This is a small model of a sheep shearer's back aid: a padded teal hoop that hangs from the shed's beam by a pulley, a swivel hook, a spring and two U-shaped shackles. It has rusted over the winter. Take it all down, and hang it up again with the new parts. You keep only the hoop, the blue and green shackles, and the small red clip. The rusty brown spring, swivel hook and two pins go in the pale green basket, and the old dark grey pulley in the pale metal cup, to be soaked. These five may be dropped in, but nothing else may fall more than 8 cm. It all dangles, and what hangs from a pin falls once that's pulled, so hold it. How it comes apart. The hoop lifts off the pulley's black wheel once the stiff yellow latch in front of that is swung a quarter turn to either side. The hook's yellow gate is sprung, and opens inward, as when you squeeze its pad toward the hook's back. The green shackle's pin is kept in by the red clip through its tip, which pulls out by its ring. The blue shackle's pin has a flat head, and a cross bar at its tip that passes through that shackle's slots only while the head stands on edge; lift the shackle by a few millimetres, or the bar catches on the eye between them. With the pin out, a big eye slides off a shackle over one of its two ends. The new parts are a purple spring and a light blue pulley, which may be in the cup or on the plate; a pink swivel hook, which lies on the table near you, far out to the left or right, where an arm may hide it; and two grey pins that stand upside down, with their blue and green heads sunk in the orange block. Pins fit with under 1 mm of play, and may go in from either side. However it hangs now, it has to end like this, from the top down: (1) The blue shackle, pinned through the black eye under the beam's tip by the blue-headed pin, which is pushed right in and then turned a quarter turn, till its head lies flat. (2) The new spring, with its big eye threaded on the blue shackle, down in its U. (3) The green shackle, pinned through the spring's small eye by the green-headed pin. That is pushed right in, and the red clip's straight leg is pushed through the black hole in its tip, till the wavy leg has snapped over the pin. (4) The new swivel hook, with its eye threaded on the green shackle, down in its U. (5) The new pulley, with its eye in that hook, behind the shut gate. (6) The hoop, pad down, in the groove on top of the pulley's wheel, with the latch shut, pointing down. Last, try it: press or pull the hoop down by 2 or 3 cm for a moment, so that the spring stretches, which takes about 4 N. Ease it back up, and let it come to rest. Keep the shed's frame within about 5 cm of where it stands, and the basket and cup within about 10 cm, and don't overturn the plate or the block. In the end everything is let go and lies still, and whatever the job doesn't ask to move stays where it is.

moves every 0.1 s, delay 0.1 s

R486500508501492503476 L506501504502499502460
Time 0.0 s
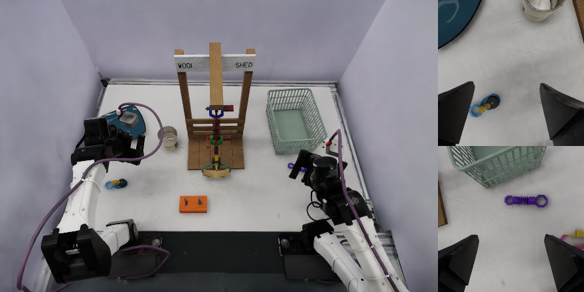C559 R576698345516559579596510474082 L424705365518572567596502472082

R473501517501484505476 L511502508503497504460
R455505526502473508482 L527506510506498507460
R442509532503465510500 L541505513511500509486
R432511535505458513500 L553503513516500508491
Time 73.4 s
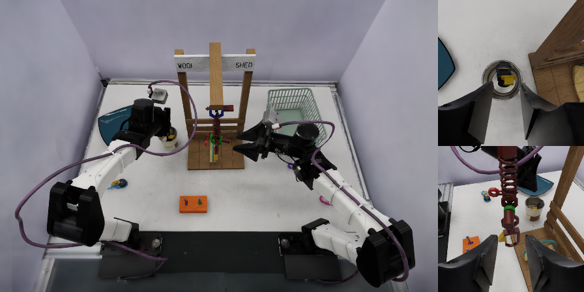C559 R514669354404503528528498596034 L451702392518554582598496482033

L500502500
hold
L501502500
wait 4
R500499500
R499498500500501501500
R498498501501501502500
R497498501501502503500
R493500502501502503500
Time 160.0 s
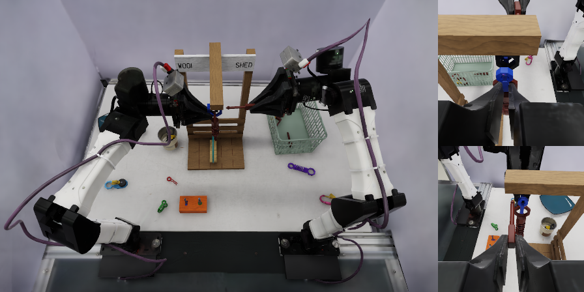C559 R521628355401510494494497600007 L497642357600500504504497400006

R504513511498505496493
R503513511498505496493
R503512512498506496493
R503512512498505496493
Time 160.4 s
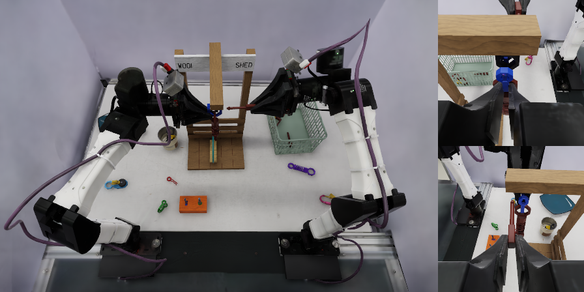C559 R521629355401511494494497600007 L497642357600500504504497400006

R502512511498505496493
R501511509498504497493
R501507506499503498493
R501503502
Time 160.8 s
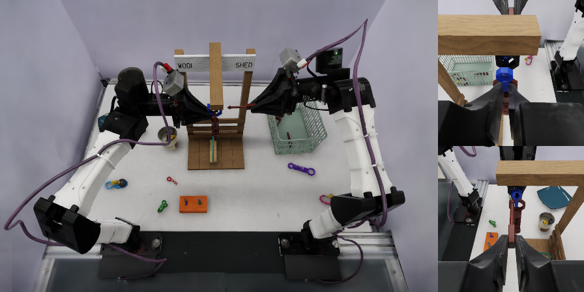C559 R522632358401514497497500600007 L497642357600500504504497400006

hold
R500497499
R500496498
R500496498
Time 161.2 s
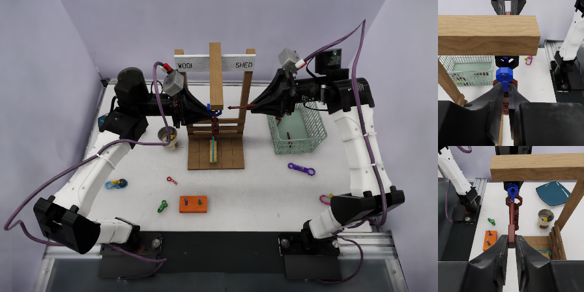C559 R522632359401514498498500600007 L497642357600500504504498400006

R500497498
R500497497
R500497497
R500498497
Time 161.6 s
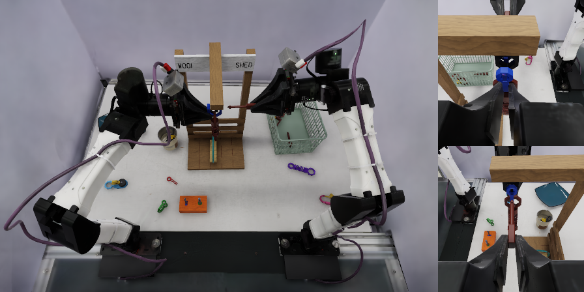C559 R522632359401514499498499600007 L497642357600500504504498400006

R500498497
R500499498
hold
hold
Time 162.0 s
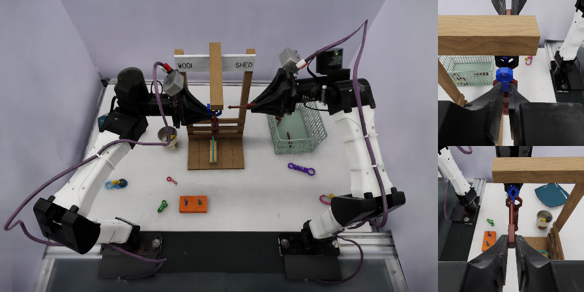C559 R522632358401514499498498600007 L497642357600500504504498400006

hold
R503507507496505497493 L500501497
R507514514493511494493 L501502493500499500495
R516525525489519489493 L501505486499498501495
R523534534487526486493 L500509481497498502495
R531542541485533483493 L502517477495497506495
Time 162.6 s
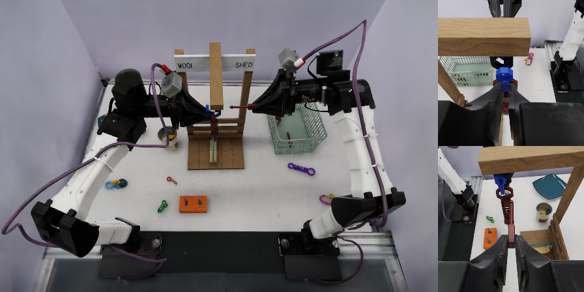C559 R525636363402520509510506599007 L497641354600500505505498400006

R537549544483537481493 L504524477494497509495
R542551547483539480493 L504534480493495514495
R547550549485541479493 L503542482492494519495
R551552549486542479493 L500550484492494525495
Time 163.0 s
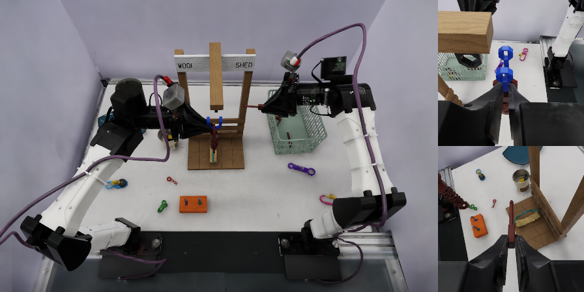C559 R535651374415541534544520587007 L497645346599508507508495400006

R554553549487542479493 L497553485494494530495
R558553548488543480493 L491551484497496535495
R561553549490543480493 L487553483499497540495
R562555548491543480493 L483557483499500544495
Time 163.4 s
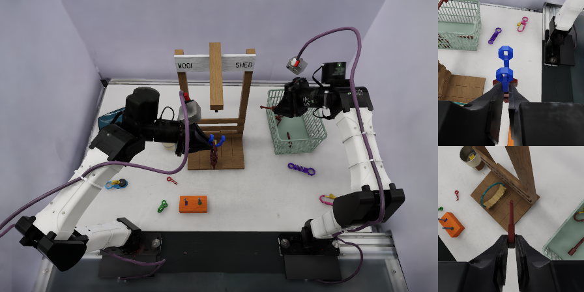C559 R550666384441561553576520561008 L497657340593535510513493401006

R563557547491543480493 L479559481500502546495
R561554544493540481493 L477555482500504545495
R559549541494538482493 L476550482501506543495
R551540535497532484493 L478538486501506536495
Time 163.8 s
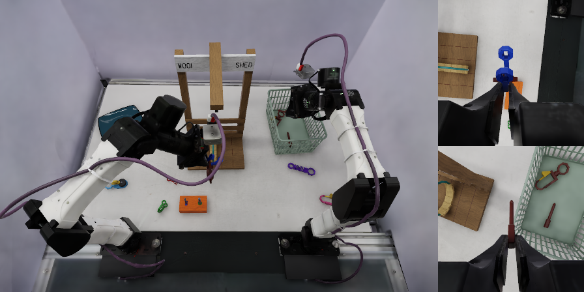C559 R565683393474575560595510529008 L493672333571570506511496401006

R545532529499528486493 L480530489502507530495
R535524522500521488493 L484520494502506522495
R528517518501517491493 L489512496502505516495
R520510515501511493493 L494507498502504510495
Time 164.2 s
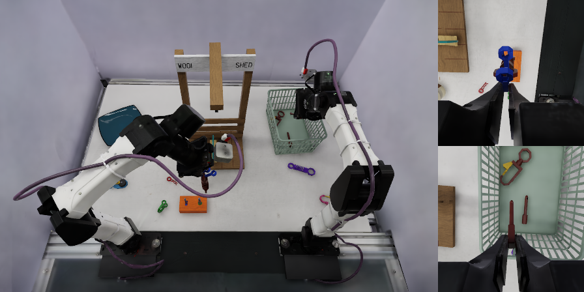C559 R573691398493579561600502509008 L488679330552585503507499400006

R514507512501508495493 L498504499501503506495
R511505510501505495493 L500503500501503503495
R509503509502504496493 L502502500500503502495
R508503509502503496493 L504501500
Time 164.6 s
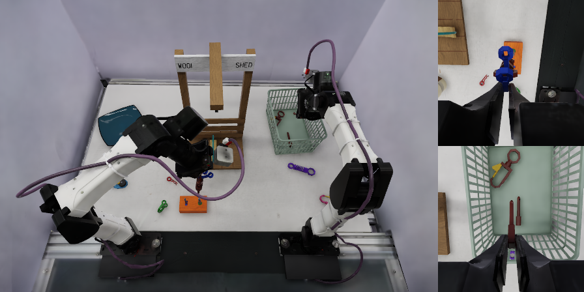C559 R575692399497579561600500505008 L486679330549587503506500400006

R507503508501503496493 L504501500
R506504507501503497493 L504501500
R504504505 L502501500
R502500503
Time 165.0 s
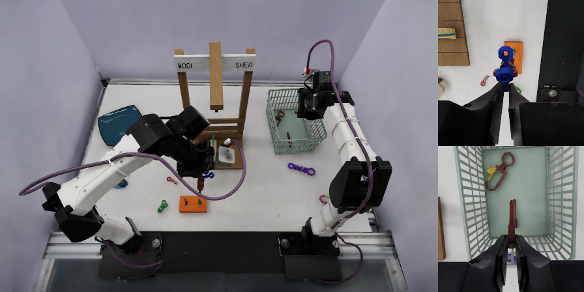C559 R577693401501579561600497502008 L487680330548588502504500400006

hold
hold
hold
hold
